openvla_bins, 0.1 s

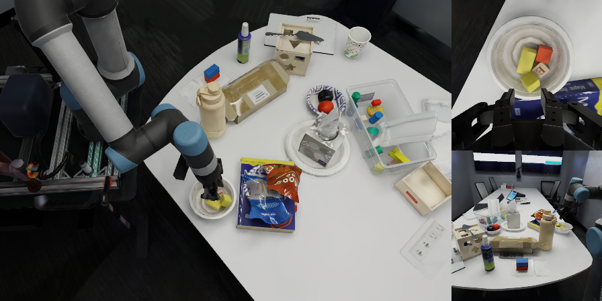R -25 121 1043, 22 54 81, 25 -83 49, 36. Camera 1116, 0 -46 -89

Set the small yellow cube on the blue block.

131 125 133 115 114 123 110
